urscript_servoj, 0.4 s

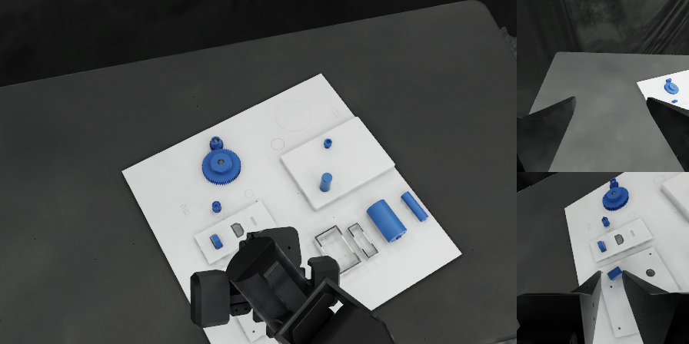R joints 33 88 46 -7 8 38, 340 -60 77, 62 23 -75, -4 -95 -32, 25. L joints 0 70 74 -44 1 0, 354 252 291, 78 -1 -63, -1 -100 0, 86. Camera 156 -34 759, 43 -11 -90, -26 -97 -1
servoj([0.5673, 1.5413, 0.8049, -0.1265, 0.1368, 0.6691]) # right
rq_move(181) # right
servoj([0.0029, 1.2172, 1.3002, -0.7657, 0.0102, 0.0079]) # left
rq_move(0) # left

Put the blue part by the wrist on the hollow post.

servoj([0.5861, 1.6495, 1.0089, -0.4089, 0.1814, 0.9304]) # right
